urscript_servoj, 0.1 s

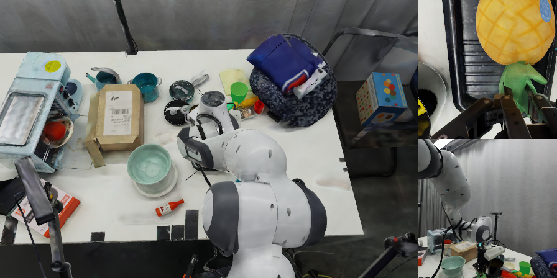R joints -26 31 28 -116 -22 142 -72, 596 23 80, -1 1 -100, -100 2 1, 17. Camera 105 34 1136, 45 0 -89, 0 -100 0
servoj([-0.4535, 0.5417, 0.4954, -2.0171, -0.3870, 2.4787, -1.2595])
rq_move(206)

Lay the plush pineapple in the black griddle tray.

servoj([-0.4397, 0.5526, 0.4798, -2.0187, -0.4056, 2.4980, -1.2350])
rq_move(255)
